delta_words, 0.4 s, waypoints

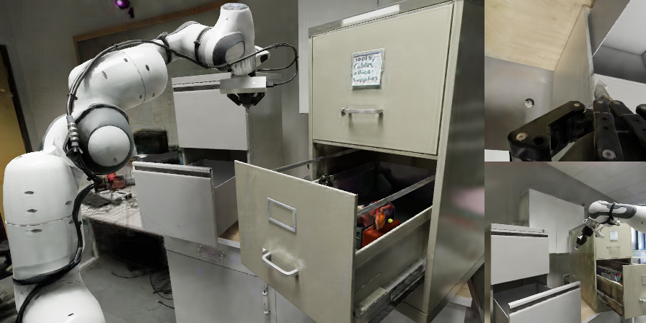R 16 66 987, 7 80 59, -99 -3 16, 0. Camera 602, -1 24 97, 100 6 0

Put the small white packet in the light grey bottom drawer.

R right 67 down 43 near 142 tipnear 7 ccw 16 tipleft 6 open 1
